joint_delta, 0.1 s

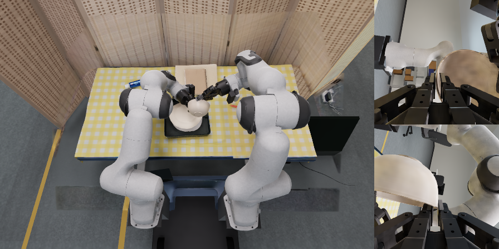R joints 7 16 -10 -121 67 73 74, 432 -24 316, -42 90 -9, -19 1 98, 7. L joints -12 52 7 -88 -60 52 6, 426 -17 204, -79 -60 16, 21 -2 98, 7. Camera -198 3 1233, 46 3 -89, 2 -100 -2

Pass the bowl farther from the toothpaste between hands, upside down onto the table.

R500501500500499501505493 L500500500500500500500493
